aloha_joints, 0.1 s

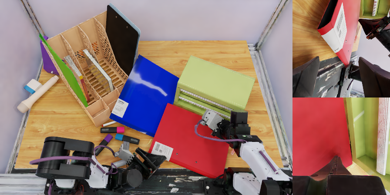R joints 0 56 17 -14 -10 -59, 235 -311 25, 59 16 -79, 73 -52 44, 0. L joints -91 98 14 54 -46 -105, 92 -32 48, 71 -61 -35, 18 -32 93, 66. Camera -167 7 972, 51 1 -86, 2 -100 -1
[-1.592, 1.716, 0.248, 0.949, -0.809, -1.836, 0.72, -0.005, 0.978, 0.292, -0.237, -0.168, -1.023, 0.00]

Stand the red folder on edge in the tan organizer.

[-1.525, 1.817, 0.303, 1.058, -0.731, -1.764, 0.72, -0.008, 0.987, 0.290, -0.261, -0.176, -1.021, 0.00]
